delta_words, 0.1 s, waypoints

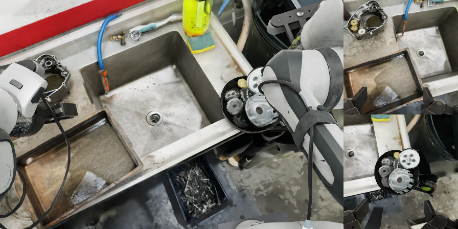R 300 605 385, 10 95 29, 96 -17 23, 89. L -282 592 245, 0 93 36, 97 -8 23, 90. Camera 1015, 0 92 40, 100 0 0

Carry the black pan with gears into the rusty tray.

R right 50 down 30 away 50 tipnear 7 ccw 2 tipright 6 L right 100 down 20 away 50 tipnear 3 tipright 3
